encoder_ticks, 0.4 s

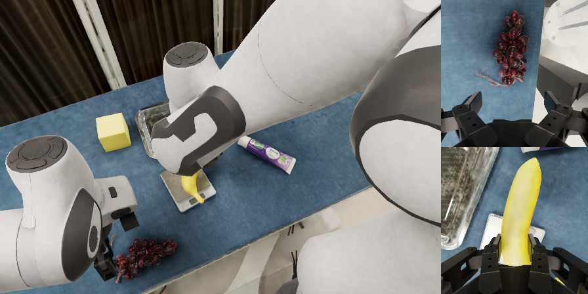R joints -21 -1 41 -152 2 151 37, 395 -104 99, -1 0 -100, -90 -44 1, 33. L joints -9 -30 -19 -173 -13 137 27, 250 145 127, -9 6 -99, -99 -7 9, 85. Camera 3 0 802, 48 -20 -85, -39 -92 0
1814,2034,2513,316,2074,3765,2470,33,1951,1702,1837,82,1904,3605,2354,85

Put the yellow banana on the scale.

1851,2127,2515,366,1940,3785,2743,0,1951,1702,1837,82,1904,3605,2354,85
